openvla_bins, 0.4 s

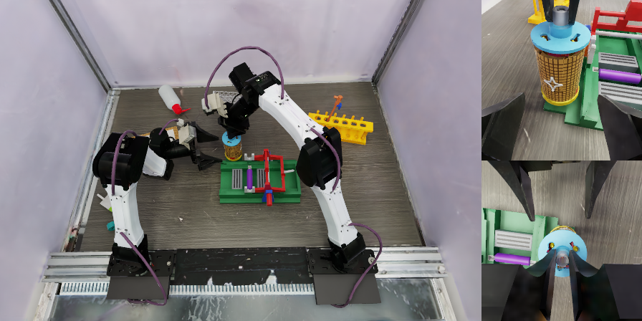R -37 -90 957, -61 46 65, -13 -86 49, 16. L -84 -42 1020, 98 -18 7, 19 85 -50, 87. Camera 950, -3 -50 -87

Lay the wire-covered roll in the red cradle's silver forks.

128 128 128 128 128 128 0 128 128 128 128 128 128 255
